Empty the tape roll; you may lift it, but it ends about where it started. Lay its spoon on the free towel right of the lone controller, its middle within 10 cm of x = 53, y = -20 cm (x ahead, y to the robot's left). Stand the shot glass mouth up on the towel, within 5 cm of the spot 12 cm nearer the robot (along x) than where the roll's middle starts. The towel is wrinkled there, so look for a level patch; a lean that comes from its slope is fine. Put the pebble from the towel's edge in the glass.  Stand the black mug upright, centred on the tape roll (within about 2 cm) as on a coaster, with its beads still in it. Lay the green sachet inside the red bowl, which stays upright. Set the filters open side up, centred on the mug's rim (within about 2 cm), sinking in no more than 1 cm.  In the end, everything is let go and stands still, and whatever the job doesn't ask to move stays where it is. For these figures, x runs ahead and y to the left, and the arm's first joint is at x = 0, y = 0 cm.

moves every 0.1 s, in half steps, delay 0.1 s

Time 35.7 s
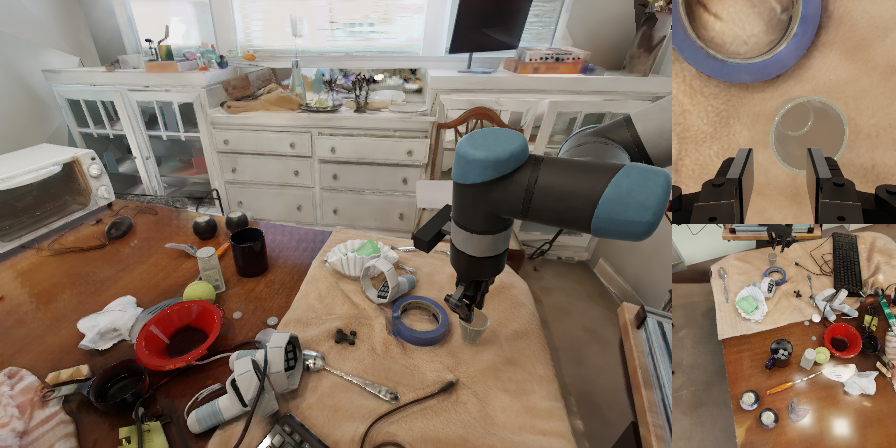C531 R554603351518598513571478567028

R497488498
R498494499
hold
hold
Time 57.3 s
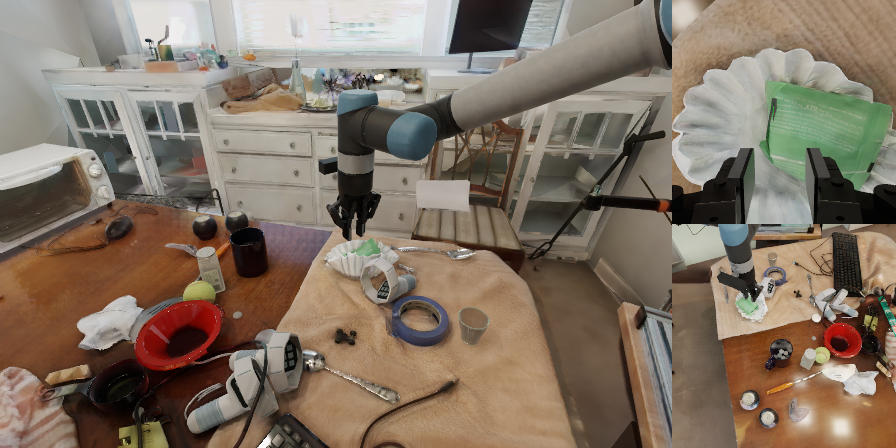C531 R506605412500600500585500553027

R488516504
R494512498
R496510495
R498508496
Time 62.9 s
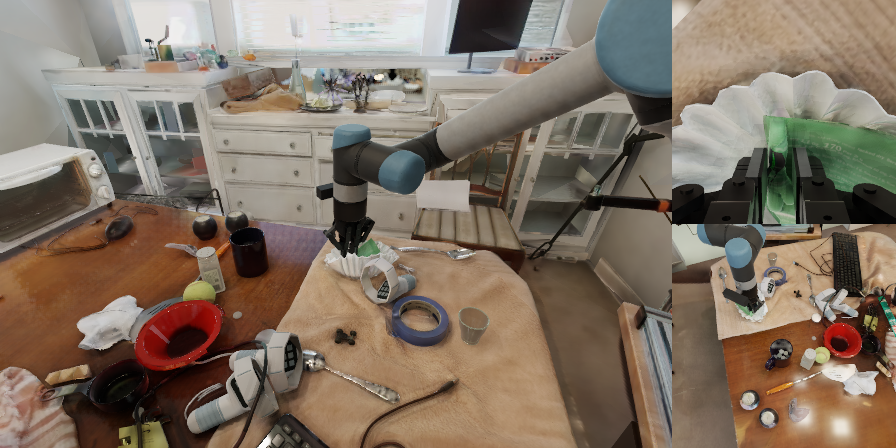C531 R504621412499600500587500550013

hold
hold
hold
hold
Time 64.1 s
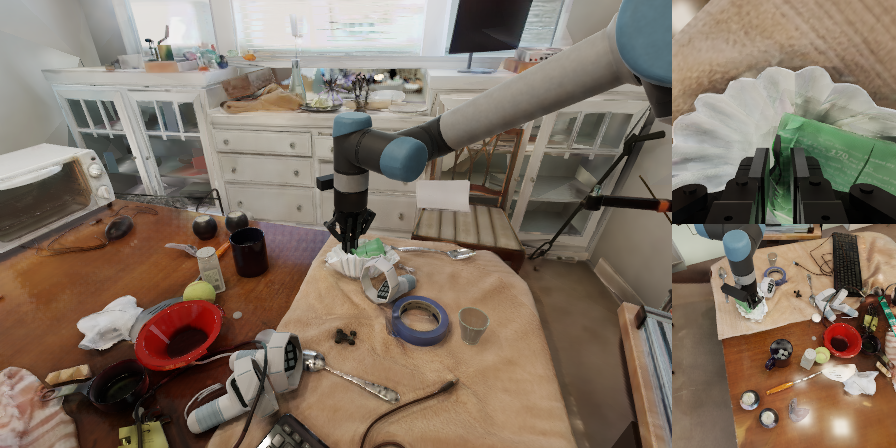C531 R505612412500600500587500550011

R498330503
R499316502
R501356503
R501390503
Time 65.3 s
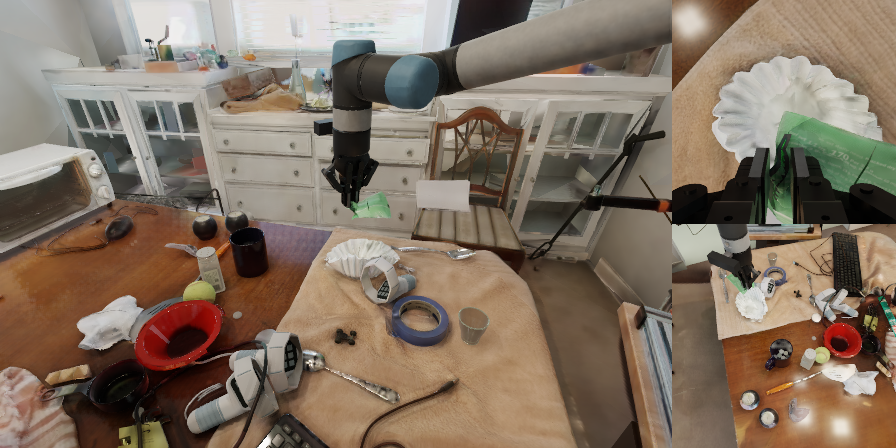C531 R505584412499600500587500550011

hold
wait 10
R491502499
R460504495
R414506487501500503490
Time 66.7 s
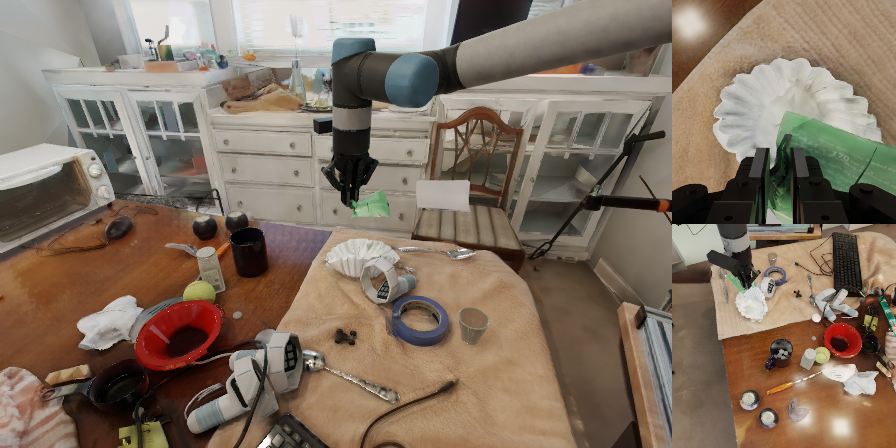C531 R504583412499600501587500550011

R357512475
R303520455503500507490
R256532428503500507490
R299530436503500507490
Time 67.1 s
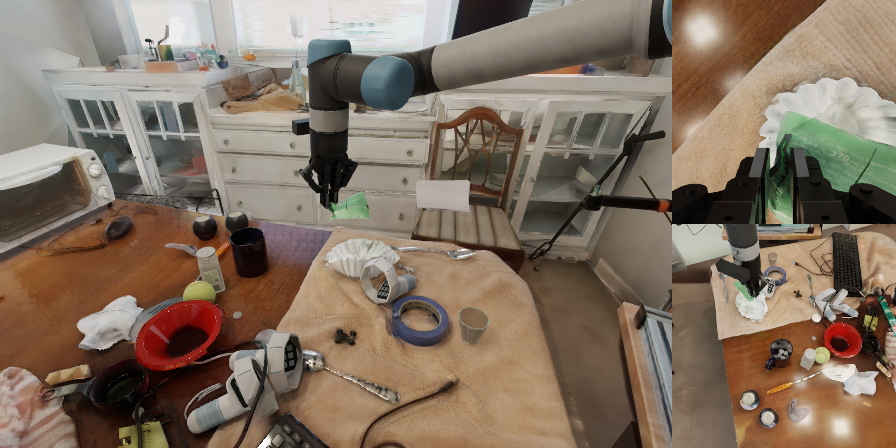C531 R486584409497600502587502550011

R278540410503500507490
R265552379502500508490
R312546396500500507490
R294556365500500507490
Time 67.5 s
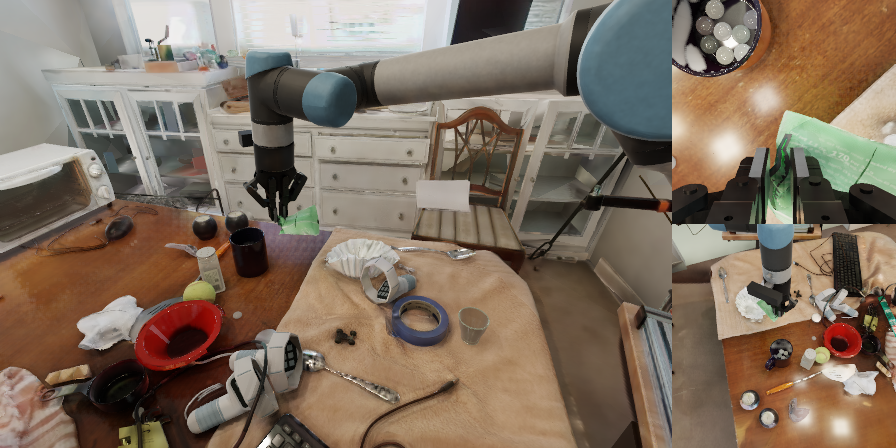C531 R462587400494600503587503550011

R292566336499500509490
R336556364500500507490
R334564339500500507490
R345570326500500507490
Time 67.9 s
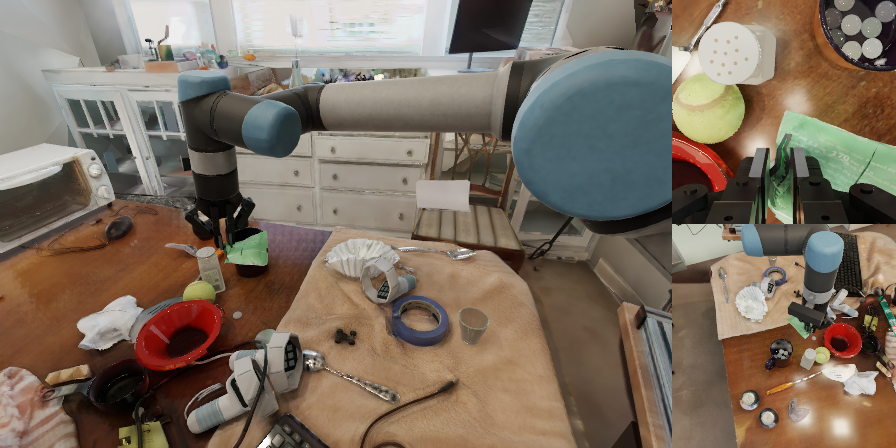C531 R437594381490599503586507550011

R353572318498500506490
R374568327498500506490
R406556361
R442542405
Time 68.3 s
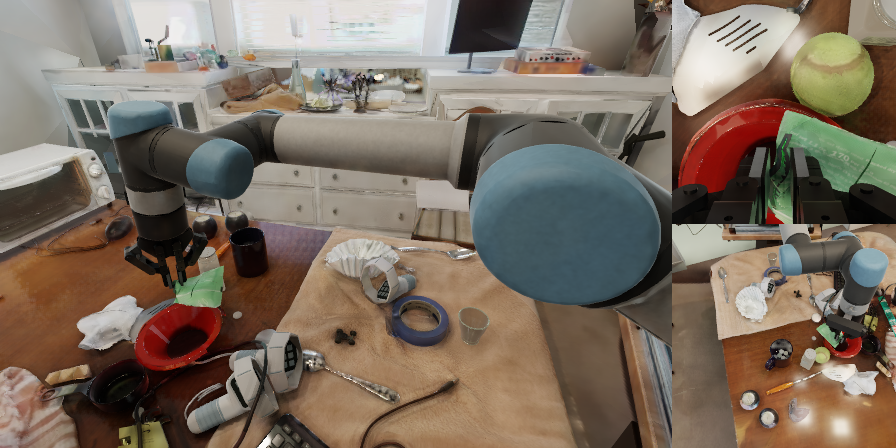C531 R420601361487599503586509550011

R466528443
R484520470
R493514486
R497510493
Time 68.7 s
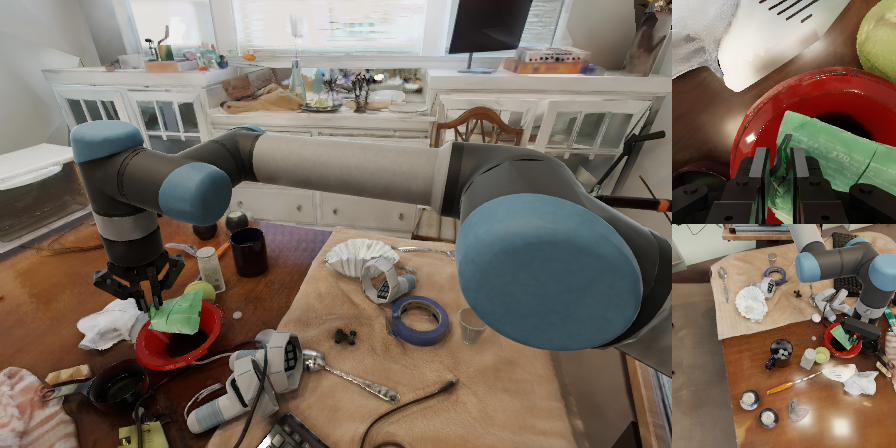C531 R416604354486599503586510550011

R499510497
R501508498
R500506500
hold
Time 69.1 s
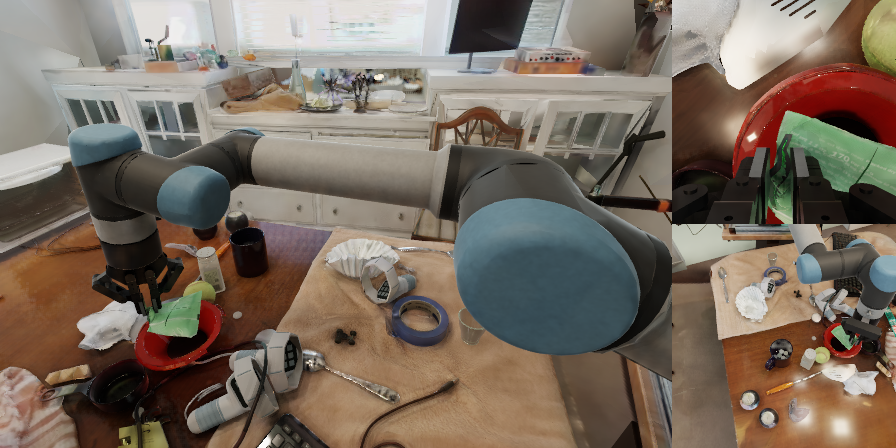C531 R415605353487599503586510550011

hold
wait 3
R502506504
R504514505
R504522508
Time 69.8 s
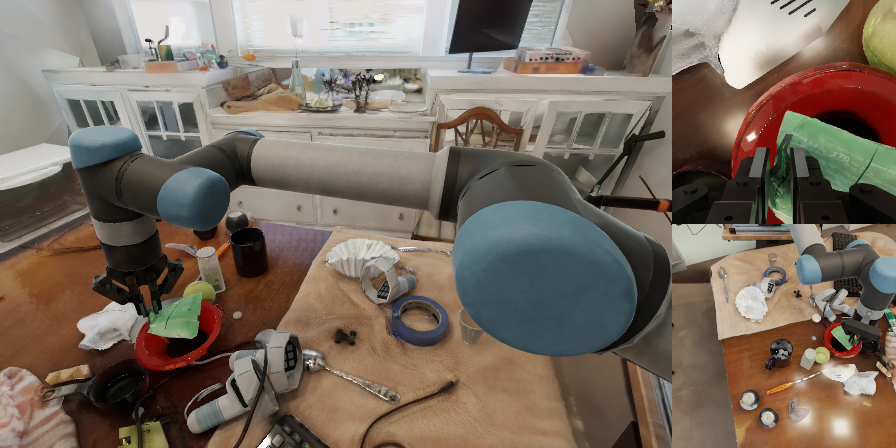C531 R415606353487599503586510550011

R506526509
R505524511
R503524509
R502522508
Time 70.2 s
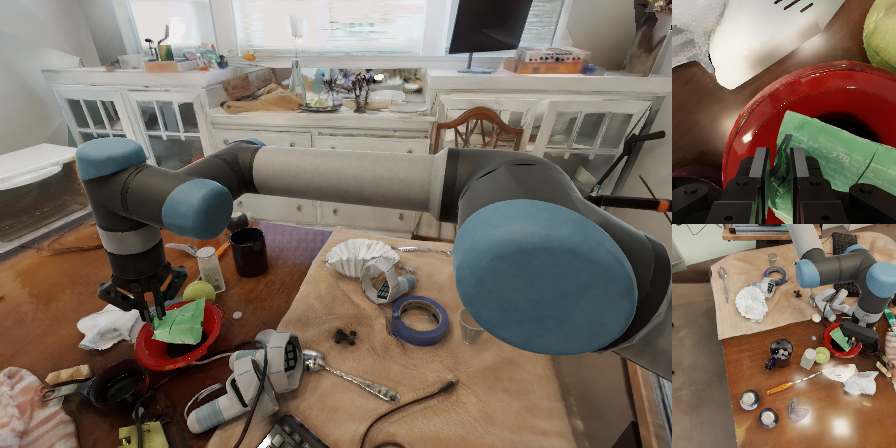C531 R416610354487599502586510550011

R502522508
R500518507
R501516506
R501510506499502502516
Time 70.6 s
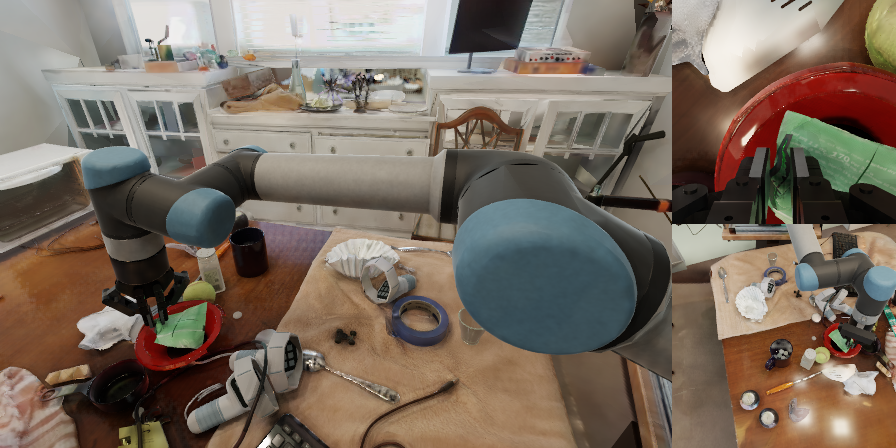C531 R416613354487599503586510550011

R501508506499502502516
R503504507500502500516
R503500507500500500516
R503498507500500500514
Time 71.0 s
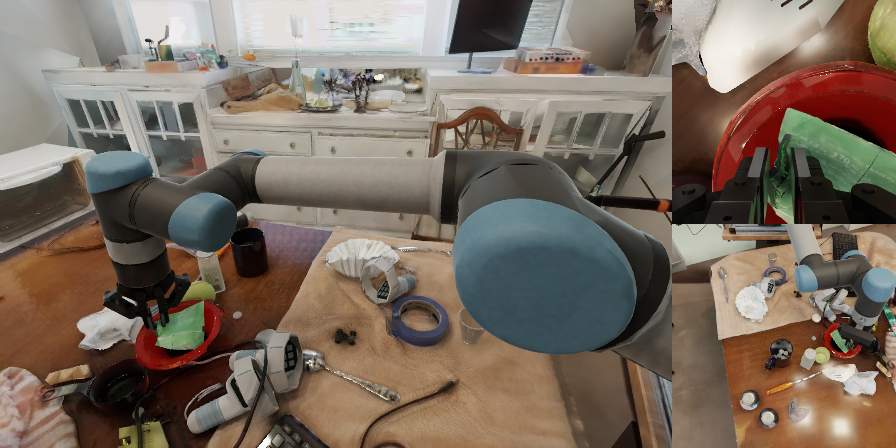C531 R416614354487599502586510550026

R503498507
R501496506
R501496503
R499494502
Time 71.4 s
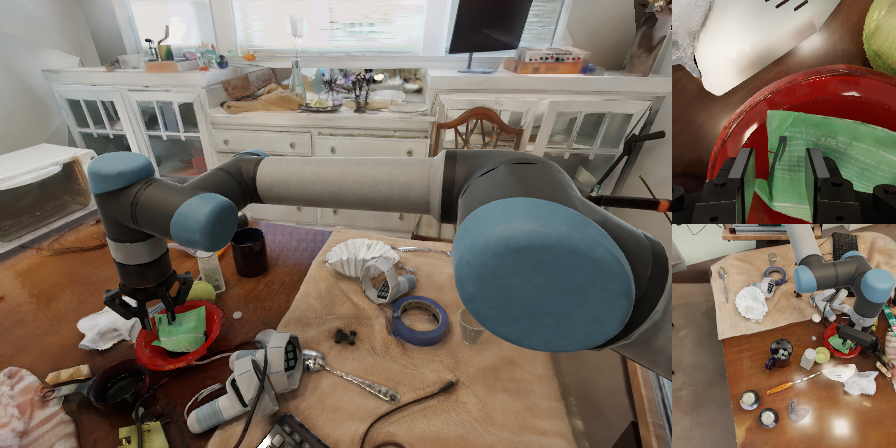C531 R416614355487599502586510550026

R498494499
R498496499
R498496499
R498488499
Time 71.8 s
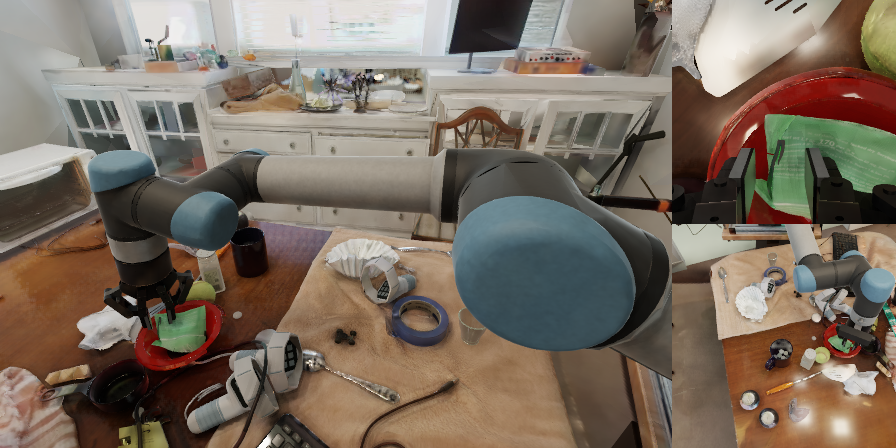C531 R416614355487599502586510550026

R498478499
R498458499
R499440497
R499416497
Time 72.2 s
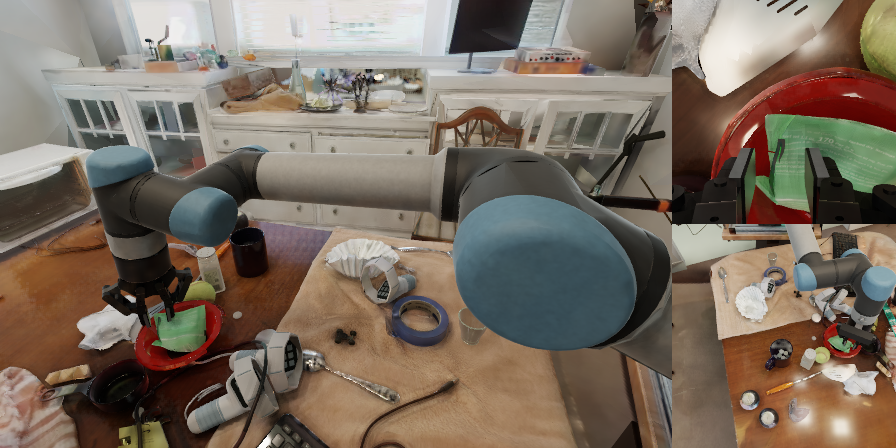C531 R416611355487599502586510550026

R499398497
R499408497
R499424497
R499450497
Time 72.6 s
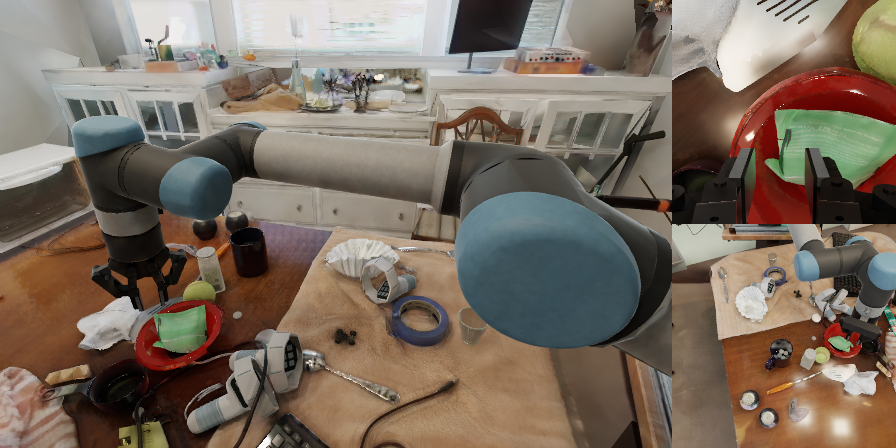C531 R416600355487599502586511550026

R501472498
R501488498
hold
hold
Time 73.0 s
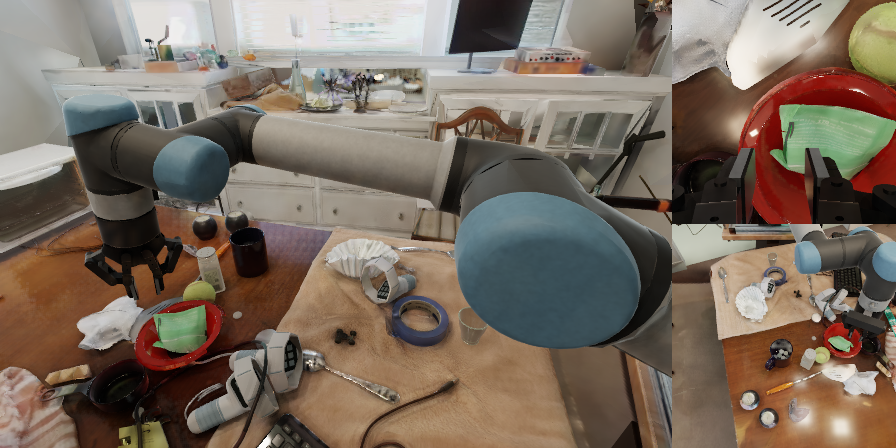C531 R416596355486599502586511550026

hold
hold
hold
R498504499
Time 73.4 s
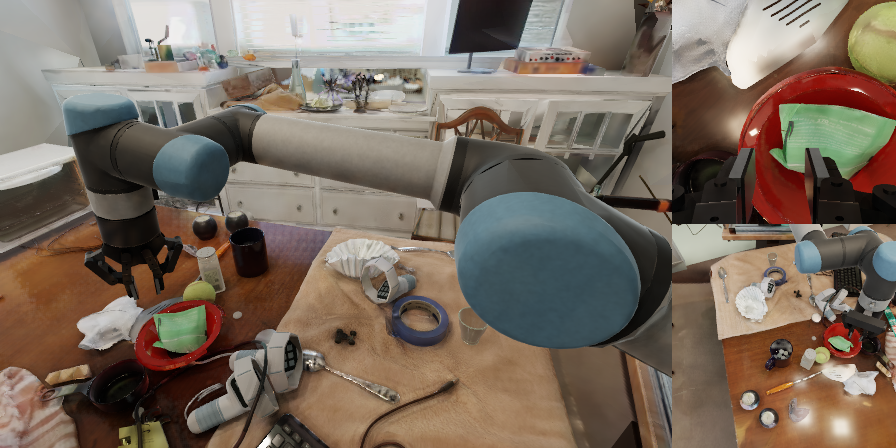C531 R416596355486599502586511550026

R498504499
R498504499
R499506497
R501506498
